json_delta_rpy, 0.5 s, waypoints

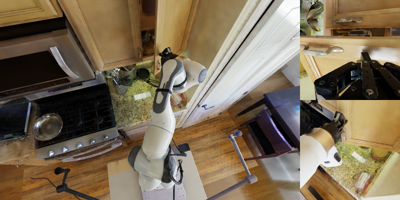R 611 -173 718, 87 29 -41, 42 3 91, 0. Camera 4 59 1400, 42 -11 -90, -25 -97 0

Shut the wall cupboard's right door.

{"arm": {"position": {"x": 74.6, "y": 34.8, "z": -2.9}, "rotation": {"roll": -1.0, "pitch": -0.8, "yaw": -5.7}}}
